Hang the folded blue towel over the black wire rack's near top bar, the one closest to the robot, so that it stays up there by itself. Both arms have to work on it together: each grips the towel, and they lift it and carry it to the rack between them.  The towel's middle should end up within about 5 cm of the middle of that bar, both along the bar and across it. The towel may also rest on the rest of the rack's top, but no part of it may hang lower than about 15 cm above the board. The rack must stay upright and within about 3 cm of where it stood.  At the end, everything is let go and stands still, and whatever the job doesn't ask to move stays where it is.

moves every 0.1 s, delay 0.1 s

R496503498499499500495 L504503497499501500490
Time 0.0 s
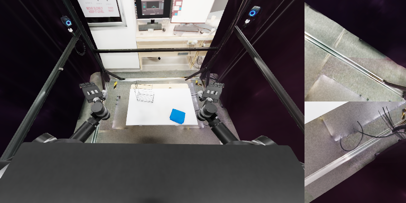C560 R624701372483563576598507516117e623654253 L379698373517562576598493484122e382654256 E500560

R492505496499498501495 L509506494499502499490
R491506495499498501500 L511507493499503499500
R491506495499498501500 L510506493499503499500
R490506495499498501500 L510506493499502499500
R491507495499498500500 L510507493498502499500
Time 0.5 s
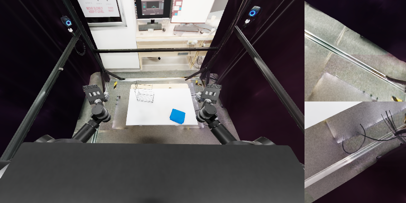C560 R620703370480564574598509519113e623655252 L384701370521563574598491480112e382655254 E500560

R491507495499497501500 L510507493498503499500
R492506496 L509506493
R492505496499498500500 L509506493499502500500
R491506495498498501500 L511507493499503499500
R491506495498498501500 L510507493499503499500
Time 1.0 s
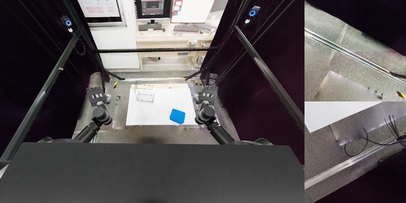C560 R615706368476565572597511523113e622655250 L389704367525565572596490476112e383655251 E500560

R491506495499497501500 L510507493498502499500
R491506495 L510507493498502499500
R491506495499498500500 L511506493499503499500
R490507495498497501500 L510506493499503499500
R492506495 L509506494
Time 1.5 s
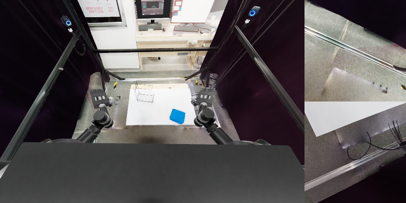C560 R610709365471566569595513527113e621656248 L395707363530566569595487471112e383656248 E500560

R492505495499498500491 L509506494499502500491
R491506495499498500491 L511507493498503499491
R491506495499498501500 L510507493498503499500
R491507495498498501500 L510506493
R491506495499498501500 L510506493499502499500
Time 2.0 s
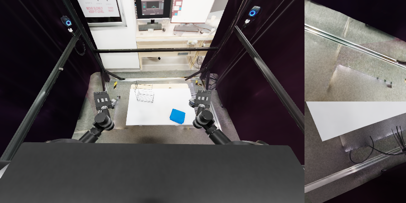C560 R605712363468568566594515530103e621656246 L400710360534567566593485467103e384657245 E500560

R491506495499497501500 L511507493498503499500
R491507495 L510507493498503499500
R492506496499498501500 L509506493
R491506496499498501496 L509506493499502500496
R492506495499498500500 L511507493499503499500
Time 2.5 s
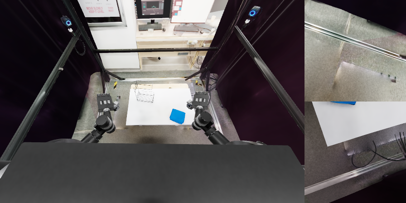C560 R600715361464568564592517534101e620656245 L406714356538569562592483463101e384657243 E500560

R491506495498498500500 L510507493499503499500
R491506495499498501500 L510506493498502499500
R491506495499497501500 L510506493498502499500
R491506495498498501500 L510506493499503499500
R491506495499498501500 L510507493499503499500
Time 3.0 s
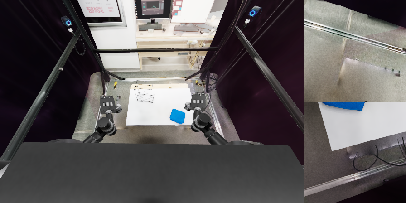C560 R595718358460569560591519537099e620657244 L412717352542569559589481459099e385657241 E500560

R492506495 L510506493
R492506495499498501495 L510506493499502500495
R491506495498497501495 L510507493498503499495
R491506495 L510507493498503499500
R491506495499498501500 L510506494
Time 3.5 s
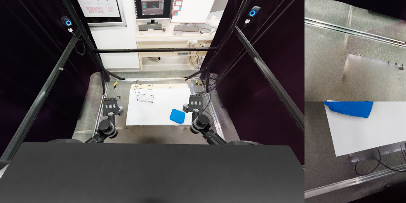C560 R590721356457570557589522541094e619657243 L417720349546570555587478455093e386658239 E500560

R491506495499497501500 L510506493499502499500
R492506495499498500500 L511506493498503499500
R491507495498498501500 L510507493498503499500
R491506496 L509506494
R492505495499498500500 L509506493499502500500
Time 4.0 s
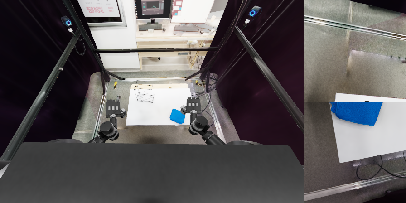C560 R585724353453570554587524544094e618657242 L423723345549571551584476452093e387658238 E500560

R491506495499497500500 L511506493499503499500
R491507495499498501500 L510507493499503499500
R491506495499498501500 L510507493498502499500
R491506495499498501500 L510506493498502499500
R491506495498498501500 L510506493499503499500
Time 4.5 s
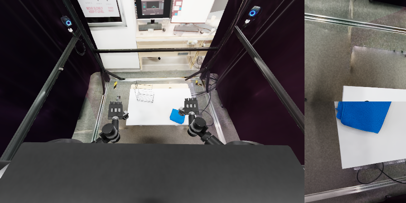C560 R580727351450570551584526547094e617657241 L428726342552571547582474449093e388658237 E500560

R491506495498498501500 L510507493499503499500
R492506495499498501500 L510506493
R492506495499498500491 L510506493499502500492
R492506495499498500491 L510507493498503499492
R491506495499497501500 L510506493498503499500
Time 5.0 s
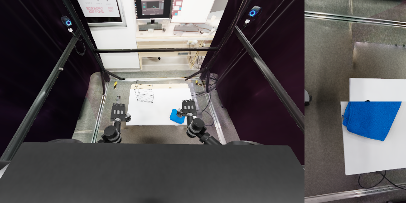C560 R576730348447571547582529549085e616657241 L434729338556571543579471445085e389658235 E500560

R491506495499497501500 L510506493
R491506495 L510507493499502499500
R491507495499498501500 L511507493498503499500
R491507495498497501500 L510506493498503499500
R492506496 L509505494
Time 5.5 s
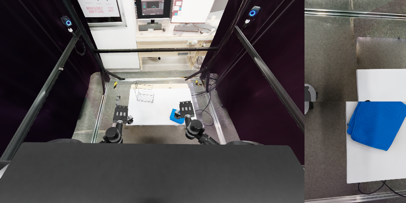C560 R570734346444571543579531553085e615657241 L440733335559572538576469442085e390658235 E500560

R492505496499498501496 L509506493499502500495
R491505495 L511507493499503499495
R492506495499498500500 L510507493499503499500
R491506495498497501500 L510506493498502500500
R491506495 L511506493498502499500
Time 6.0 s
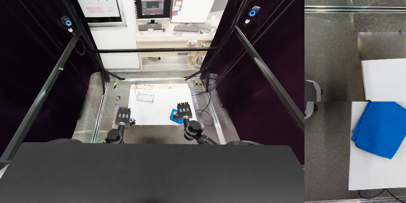C560 R566737343441571539577533555081e613657241 L445736331561572534572467440080e391658234 E500560

R491506495499498500500 L511506493499503499500
R490506495499497500500 L510506493499503499500
R492506496499498501500 L509506494
R492506496499498501496 L509506494499502500496
R491506495499498501500 L510506493498503500500
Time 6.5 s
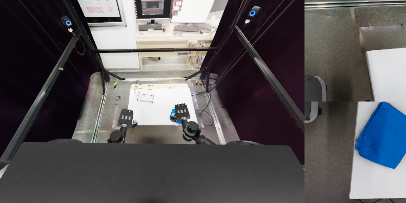C560 R561740341439571535574536557078e612657241 L451739328564571529569464437077e393658234 E500560

R491506495499498501500 L510506493498503499500
R491506495499498501500 L510506493
R491506495499498500500 L510507493499502499500
R491506495498497500500 L511506493499503499500
R491506496498497501500 L510506494499503499500e508500494
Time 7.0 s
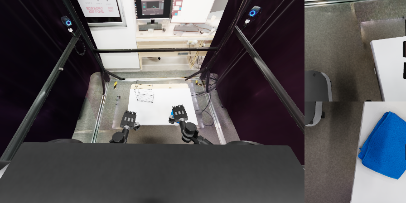C560 R556743338436571531571538559076e610657241 L456742324566571524565461435075e395658234 E500560

R493505496 L510506494498502499500e509500493
R492505495499498501495 L509506492498502499496
R491506495499497501495 L510506493
R491506496 L510507493499502500500
R491506495499498500500 L511506493498503500500
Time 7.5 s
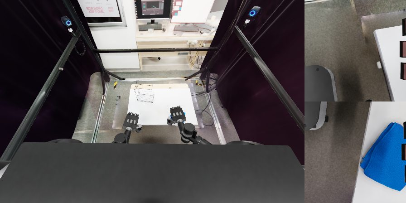C560 R551746336434570527568541562071e608657242 L462746320568571520562459433071e399658232 E500560

R491506495498497501500 L510506494498503499500
R491506496 L510506494499503499500
R491506495499498500500 L510506493499502499500e509499495
R492506495499497500500 L510506493499502499500e510499494
R492506496499498501500 L509506493499502499495
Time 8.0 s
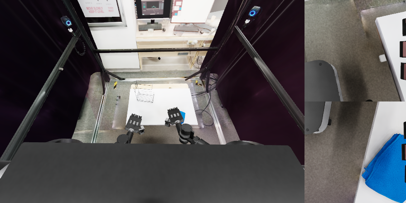C560 R546749333432570522564543563071e606657243 L467749317570570514558456431071e402658232 E500560

R491506496499498501500 L510506493499503499495
R491505495499498501500 L510506493498503500500
R491505495499498501500 L510506494498502500500
R491506495499498500500 L511506494499502499500
R491506495499498500500e490499497 L510506493499503499500
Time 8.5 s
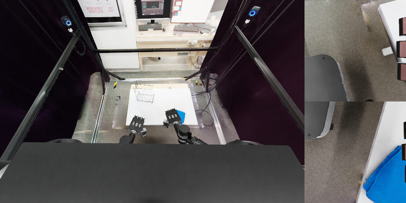C560 R541752331430569518561545565071e603656244 L473752313571569509554454430065e405657232 E500560

R491506495499497501500 L510506493499503499500e510498496
R492506495498498501500 L510506494e511498495
R492506496499498501491 L509506493498502500500
R491506496499498501491 L510505494498503499500
R492506495499498500500 L510506494499502499500
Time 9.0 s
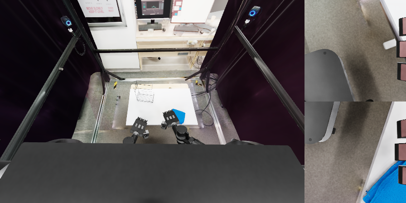C560 R536755329428568513558548566061e600656244 L479755310573568504550451428065e409656231 E500560

R491505495499498500500 L510506493499503500500
R491506495499497500500 L511506493499503499500
R491506496499497501500 L510506494499502499500e511497498
R491505496499498501500e488498498 L510506494499502499500e512497497
R492505496499498501500e487497497 L510506492498502499500
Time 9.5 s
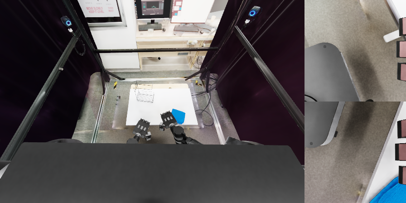C560 R531758326427567509554550568061e596655246 L484758306574567499545449427065e413656232 E500560

R493506494 L509505494499503500492
R494505496499498500500 L508504495499502500492
R493504497 L507504496499502500500
R494503497499499500500 L506504496
R495503497 L505503496499501500500
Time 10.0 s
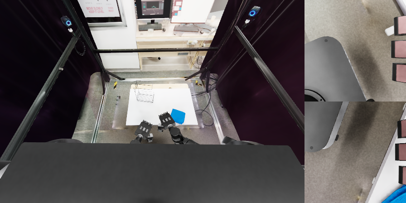C560 R527761324426567505551552569061e591654246 L489761303575566495542447427057e417654233 E500560

R496503498499499501500 L505503497499502499500e509497497
R496503498 L505503497e509497497
R497503498e490497498 L504503496
R497502498500499500500e490497497 L504502498500501500500
R497502497 L503502498
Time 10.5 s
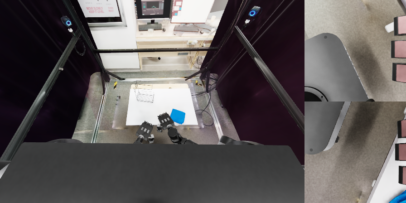C560 R525762323425566504550553569061e588653247 L491762302575566493540446426057e421653233 E500560

R497502499499499500500 L503502498499501500500
R497502499 L503502498
R498502499 L502502498
R499501499 L502501498
R499501499 L502501498500501500500
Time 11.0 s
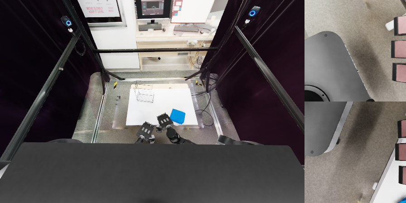C560 R524763323425566502549554569061e585652247 L493763300575565492539445426057e422653234 E500560

R498501499500499500500 L502502499e507497497
R498501499 L502501499e508497497
R499502499e493498498 L502501497
R499501499e492498498 L501502498499501500500
R498501498 L501502499
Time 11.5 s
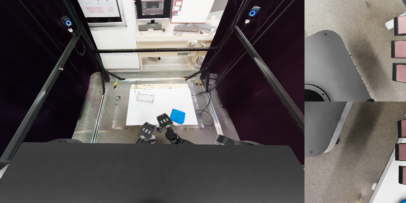C560 R523763322425566502548553569061e584651247 L494764300575565490538445426057e425652234 E500560

R498502499499499501500 L501501499
R499501499 L502501498
R500501499 L502501498
R498501499e493497500 L502501499500501499500
R498501500 L502501499
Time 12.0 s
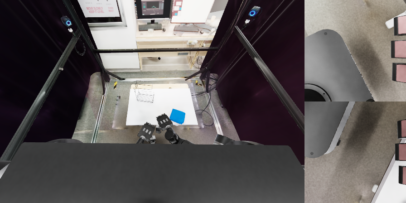C560 R522764322424565500547555569061e582651248 L495764299575565490538445426057e426652234 E500560

Le506497498
Le506498497
hold
hold
B504498498
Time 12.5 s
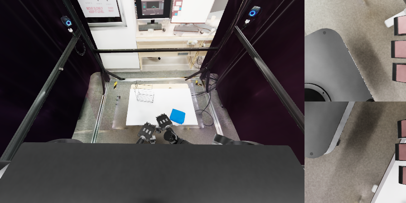C560 R522764322424565500547554569061e581650248 L495764299575565489537445425057e427651234 E500560

B508495495
B512492493
B516490492
B518488491
B518487490
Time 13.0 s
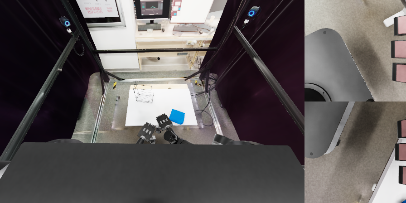C559 R519759326424565501548554569061e578644252 L493759304575565489536445425057e424646240 E500560

B519487490
B519487490
B519487489
B519487489
B518487489
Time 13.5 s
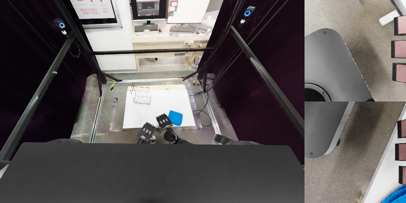C559 R521758324424565500547554569061e579643250 L494758302575565489537445425057e425645237 E500560

B518487489
B518487489
B519487490
B519487490
B519487490
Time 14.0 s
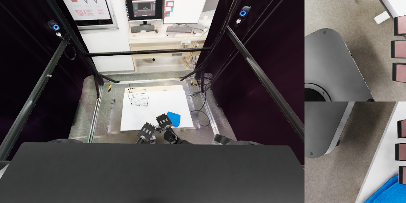C559 R518758330424565500547554570061e578644257 L492758308576565490538445426057e424645242 E500560

B519487489
B519487489
B519487489
B519487489
B518487490
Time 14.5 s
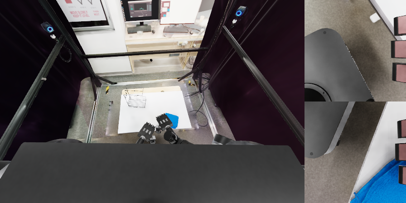C559 R514758327424565500547554569061e574643253 L488758305575565489537445426057e420644240 E500560

B518487490
B518487489
B519488489
B519488489
B519488489
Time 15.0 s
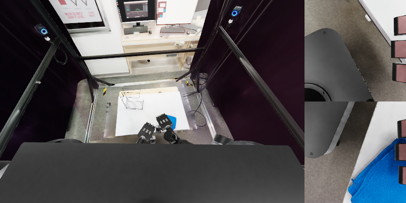C559 R519758326424565501548554569061e578643251 L493758303575565488536445425057e424645239 E500560

B519487490
B519487490
B519487490
B519487489
B519487489
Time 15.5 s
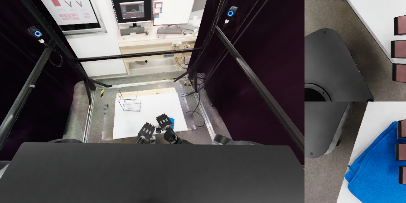C560 R520760324424565500547554569061e579645250 L494760301575565489537445426057e425646236 E500560

B519487489
B519487489
B519487490
B519487490
B518488490
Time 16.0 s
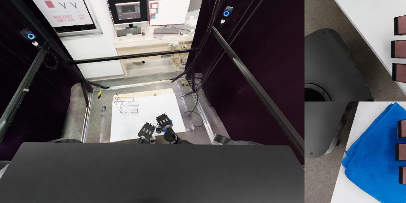C559 R518759327424565500547554569061e577645253 L491759304575565489537445425057e423646239 E500560

B518488490
B518488489
B519487489
B519487489
B519487489
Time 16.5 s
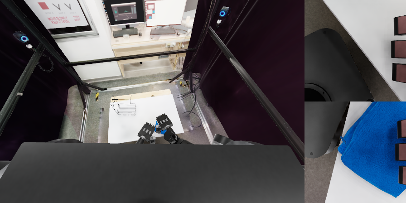C560 R521759326424565501548554569061e580644252 L494759304575565489536445425057e426645240 E500560

B519487489
B519487490
B519488490
B519488490
B519488489
